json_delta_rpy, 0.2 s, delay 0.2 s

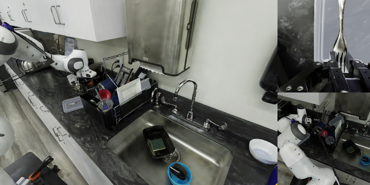R 604 338 51, -9 0 -100, 46 89 -4, 22. Camera 71 -457 597, 73 46 -51, 52 -85 -2

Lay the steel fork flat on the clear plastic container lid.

{"arm": {"position": {"x": 0.4, "y": 0.2, "z": -1.6}, "grip": 0.00}}
